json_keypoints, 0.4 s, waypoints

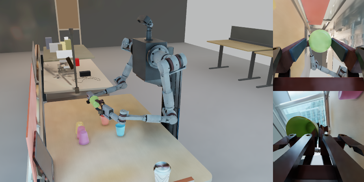R 472 -61 210, 3 100 4, -18 5 -98, 3. L 475 -7 235, 33 -94 8, 1 9 100, 63. Base. Head 0 50. Camera 807 1665 956, -34 -87 -34, -93 37 0
{"right": {"points": [469.1, -180.7, 204.5, 474.2, -61.3, 220.6, 470.2, -60.3, 198.4]}, "left": {"points": [434.5, 105.5, 224.9, 474.9, -3.4, 276.1, 474.2, -10.9, 193.3]}, "base": [0.0, 0.0, 0.000], "head": [0.000, 0.874]}

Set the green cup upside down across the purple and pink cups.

{"right": {"points": [470.8, -181.8, 204.5, 478.0, -62.8, 232.5, 469.4, -60.9, 185.2]}, "left": {"points": [435.7, 105.3, 225.6, 476.0, -5.8, 253.0, 476.0, -8.9, 217.8]}, "base": [-0.2, 0.0, 0.000], "head": [0.000, 0.871]}
